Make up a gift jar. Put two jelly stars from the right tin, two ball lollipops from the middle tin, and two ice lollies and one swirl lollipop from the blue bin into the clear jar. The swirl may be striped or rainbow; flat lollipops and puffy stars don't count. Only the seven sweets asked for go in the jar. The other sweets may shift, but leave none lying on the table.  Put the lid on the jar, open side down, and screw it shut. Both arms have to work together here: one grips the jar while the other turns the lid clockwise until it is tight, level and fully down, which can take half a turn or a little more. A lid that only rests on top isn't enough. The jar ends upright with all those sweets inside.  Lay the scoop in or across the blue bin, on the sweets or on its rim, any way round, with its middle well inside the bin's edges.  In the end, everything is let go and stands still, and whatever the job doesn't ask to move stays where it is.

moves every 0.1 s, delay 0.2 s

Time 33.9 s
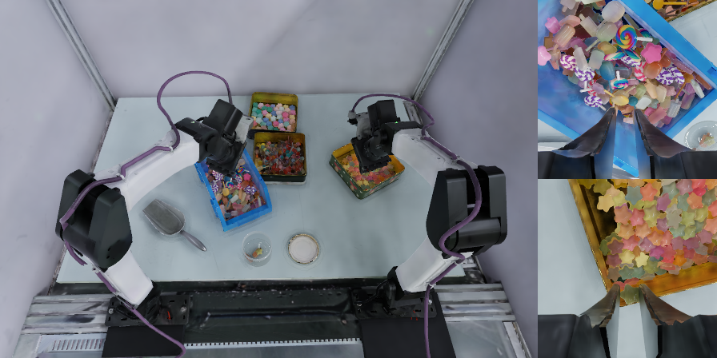C558 R566690375497590544593487533017 L470682368516588545591505459015

R467490474500476501490 L505509509497503498500
R473492477500480501490 L505504509498502498500
R467491473500477501490 L505499508499502497500
R466491472500476501490 L505494506501503496500
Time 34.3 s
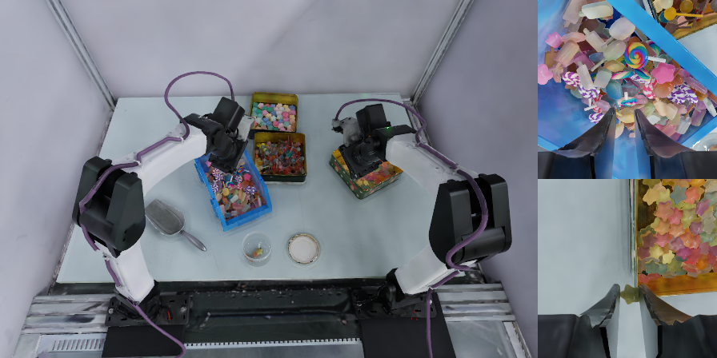C558 R557688369489590541585487551017 L470688372514590541591505459015

R473492476500480501490 L505490505502503496500
R468492473499477501490 L505490505502503496500
R468491472499476501490 L505490505502503496500
R474492476499480501490 L505490505502502496500
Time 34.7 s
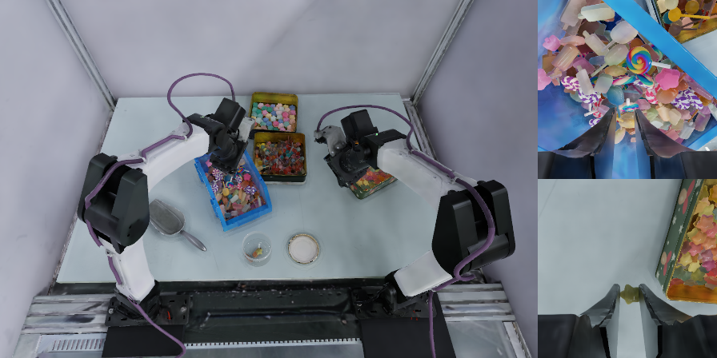C558 R548687363481591538573488567017 L470689373513591539591505458015

R469491473499477502490 L504491504502501497500
R468490472499476502490 L503494502
R474490476500480502490 L502496501
R468489473500477502490 L501496501
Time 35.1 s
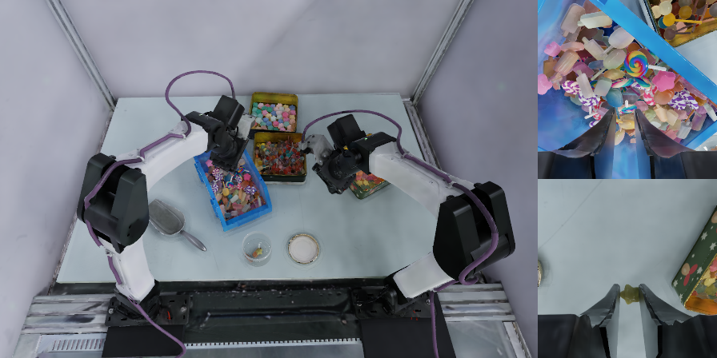C558 R541687357475592531559489580017 L471688374516590540590503457015

R467487473500476503490 L501496501
R473487478501480502490 L501496501
R468486476501478503490 L500497500
R466484477501477504490 L500497500
